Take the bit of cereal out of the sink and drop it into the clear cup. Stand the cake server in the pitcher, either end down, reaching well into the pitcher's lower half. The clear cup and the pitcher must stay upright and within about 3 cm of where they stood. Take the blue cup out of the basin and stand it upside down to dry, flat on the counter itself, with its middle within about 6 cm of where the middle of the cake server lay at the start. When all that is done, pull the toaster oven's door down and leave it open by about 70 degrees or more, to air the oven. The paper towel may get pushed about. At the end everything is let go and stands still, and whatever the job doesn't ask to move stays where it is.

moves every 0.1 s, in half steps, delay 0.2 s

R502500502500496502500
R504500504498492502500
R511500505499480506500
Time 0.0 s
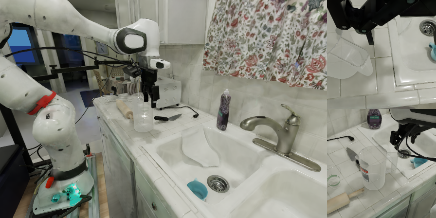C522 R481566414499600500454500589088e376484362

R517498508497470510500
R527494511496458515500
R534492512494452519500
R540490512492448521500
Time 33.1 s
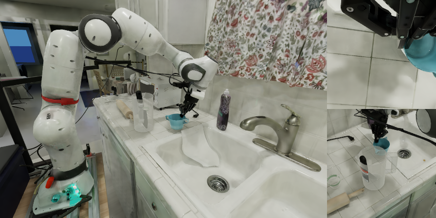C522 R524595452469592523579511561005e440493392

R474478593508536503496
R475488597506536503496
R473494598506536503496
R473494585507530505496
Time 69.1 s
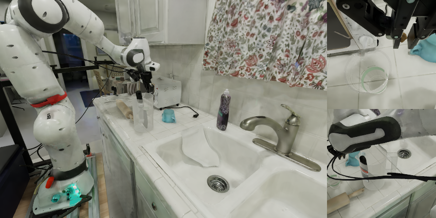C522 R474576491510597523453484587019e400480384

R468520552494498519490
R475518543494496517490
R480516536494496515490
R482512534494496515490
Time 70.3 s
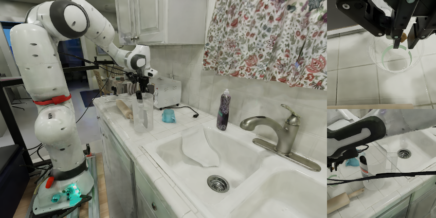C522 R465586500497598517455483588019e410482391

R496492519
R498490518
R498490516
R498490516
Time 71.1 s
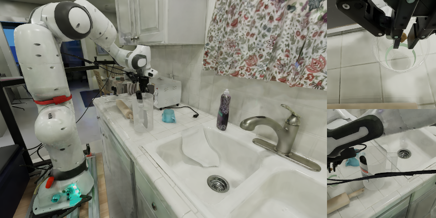C522 R464585503495598517455483587019e412483392

hold
R502500496
R502500496
R502500496
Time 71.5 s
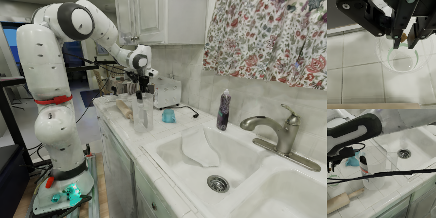C522 R464586503494598517455482587019e413483393

R500500496
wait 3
R500500496
R500500496
R500500496
R500500496
R500500496
R500500496
R500500496
R500500496500500498518
R500500496500500498518
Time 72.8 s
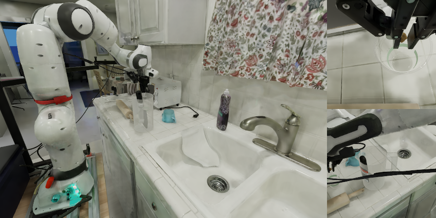C522 R464586503494598517454483587019e413483393

R500500498500500498518
R500500500500500500510
hold
hold
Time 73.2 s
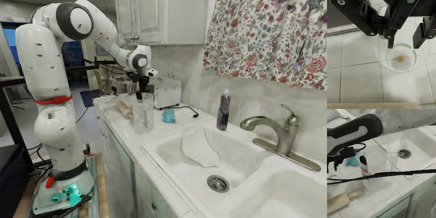C522 R464585502495599516454483587037e412483392

hold
hold
hold
hold
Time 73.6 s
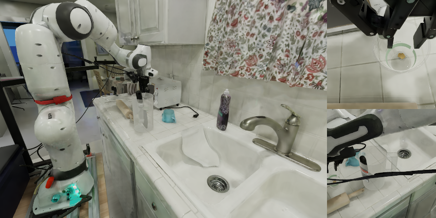C522 R464585502495599516454483587037e412483392

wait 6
R502490502502500498500
R502480502
R504464502501498490500
R506448499502496482500
R508442501503492470500
R506442503504490461500
R505454506505488453506
R504470502504488449506
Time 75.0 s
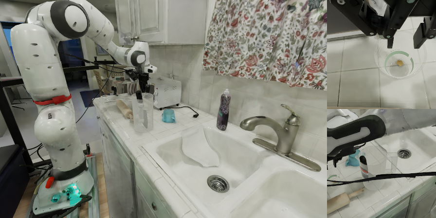C522 R466578503505598517448488585037e408482390

R504480500504488445507
R506484499506490445500
R506484499506490447500
R508482499508488447500
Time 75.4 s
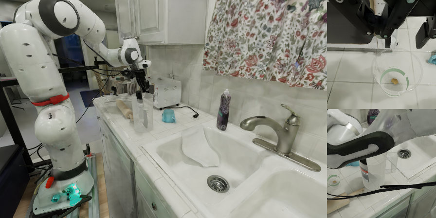C522 R468575505529594520440502580045e402481388

R510480499506486447500
R510480499504484447500
R508478501500480450500
R506476501499478452500
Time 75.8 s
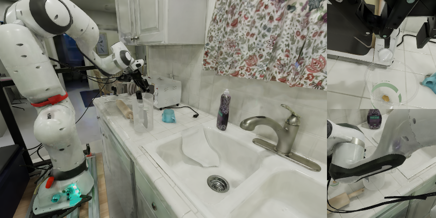C522 R470572506551582525435518574045e397481386

R504474504497476454500
R504474504497474454500
R503474506497474454500
R503476506495472454500
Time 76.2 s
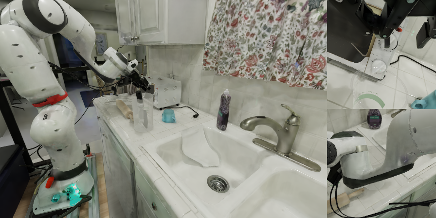C522 R472570507566568530433537564045e393481386

R501476506495472454500
R499476508493472456500
R494480515491472457500
R487482524491472457500
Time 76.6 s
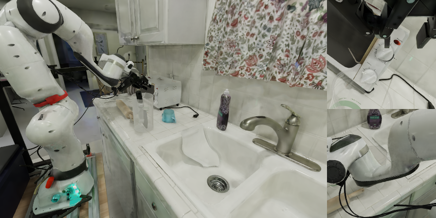C522 R473566508576552538436556552045e389482387

R478488539487472459500
R476492551485474457500
R471494566483474460500
R467496578484472462500
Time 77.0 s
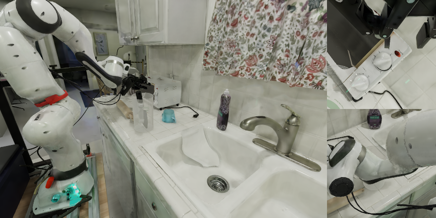C522 R472565512581538545444575537045e388482389

R467500586482472464500
R472504588480472466500
R472508590478472468500
R474512591476472468500
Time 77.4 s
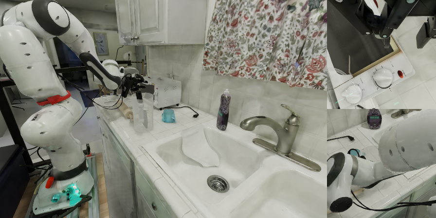C522 R466563521582522553462590522045e397483392

R472518594477474470500e686538540
R468524592477478472500
R470530576480482480500
R473532565484488484500
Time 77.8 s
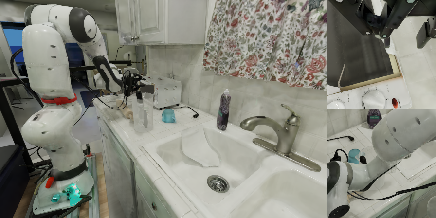C522 R463562532578511562479598508045e415485396

R476526557486492485500
R478520553490494487500
R477518549491494489500
R481516542493494491500
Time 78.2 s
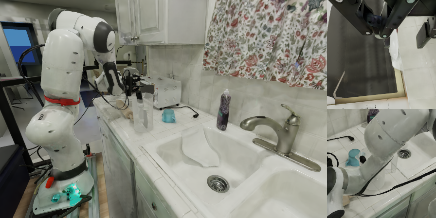C522 R460564539576508564488599501045e427489401

R484514536493496493500
R486514534495496492500
R485512532495498494500
R483514532495498494500
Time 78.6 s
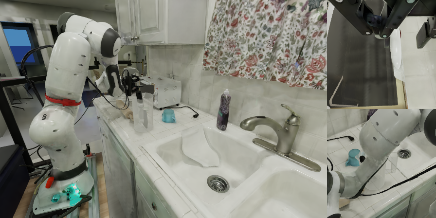C522 R458565543576506565493600498045e430492405

R485514530495498494500
R487512526
R490512519
R492510517
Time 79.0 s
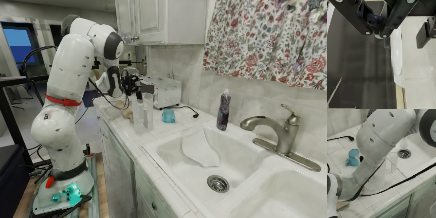C522 R457566545576505565495600497045e431494407

R492508515
R492508515
R491508513
R495506509
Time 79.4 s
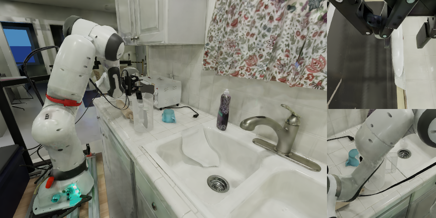C522 R457566546575505565496600497045e432495408

R498504504
hold
hold
hold
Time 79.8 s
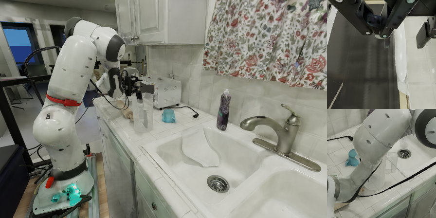C522 R456567548575506566496600496045e432496409

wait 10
R503506492500504502488
R508514485498510504488
R519538468493524509478
R525560453487536513487
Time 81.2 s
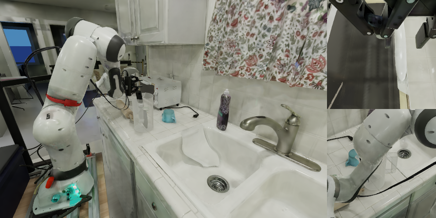C522 R457567547576505565497600496033e433496410

R528578443484544516475
R530588442482546516484
R526570459485536514487
R528572463484538516487
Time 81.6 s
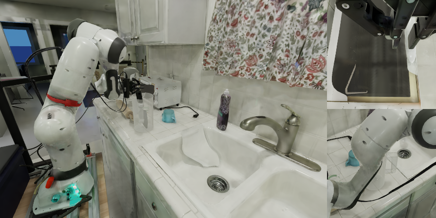C522 R461574539586511550491599493014e434498412

R532574458482544518493
R521572457483550524495
R508568463485552526500
R491558473487552530500e497552561
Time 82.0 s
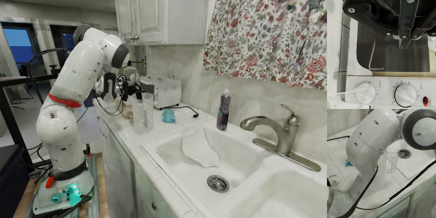C522 R465583532593520531483598489000e435503418

R480550480487552532500e491552561
R472542485490552533500
R468536485490552535500
R466538486490552535500
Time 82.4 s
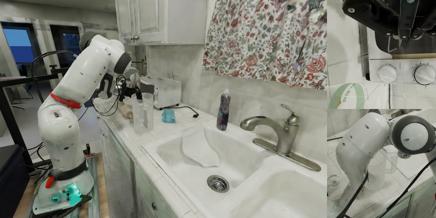C522 R464589527594532506468594491000e435509425

R466540486490554535500
R466542486490554537500
R464544486490554537500
R468546481492550535500
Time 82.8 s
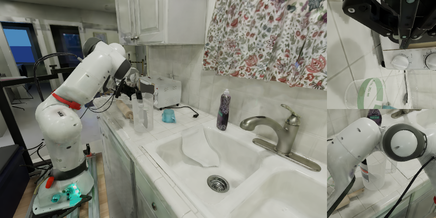C522 R459592525588545483454589498000e433516432

R471548479492548533500
R485558472493540527500
R496566466494534523500
R504568461498528516500
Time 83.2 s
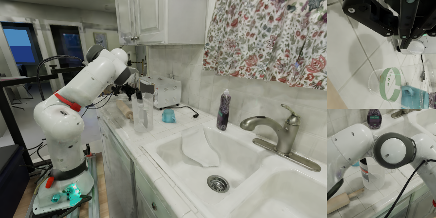C522 R457597522575555464443582505000e433524437

R507564459500522514500e514516500
R504550465499518510500e512506497
R503538473501514508500
R500530480503512508500
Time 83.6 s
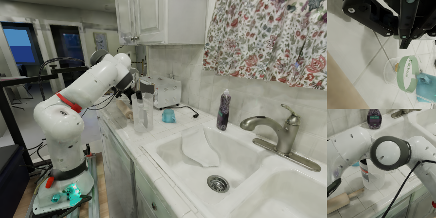C522 R459606516568558455439579509000e435528439

R496524482505508508500
R498520482505508508500
R500516480505506506500
R501514476505506506500
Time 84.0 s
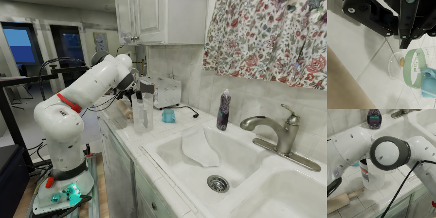C522 R460609514566558453438578510000e436528439

R498512478505504506500
R498508478504504504500
R497504476504504504500
R496500478506504503500
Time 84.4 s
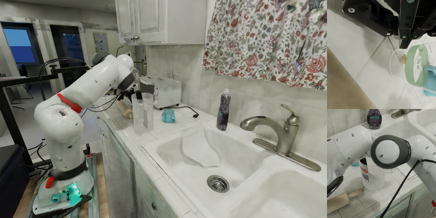C522 R462611512566559453438578510000e437528438

R494498481506502503500
R494496481507502505500
R492496483505502506500
R490496485504504504500
